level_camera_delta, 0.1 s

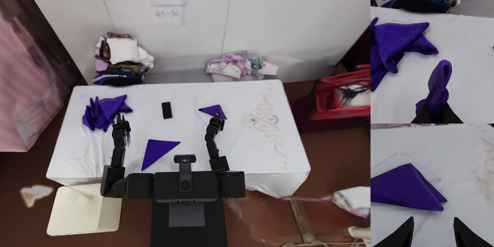R 227 1254 690, 42 52 74, 90 -14 -41, 47. L -434 1143 619, -13 58 80, 99 0 16, 8. Camera 1343, -2 88 47, 100 2 0

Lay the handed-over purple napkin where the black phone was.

R514514510493510509502 L466501494500486500492
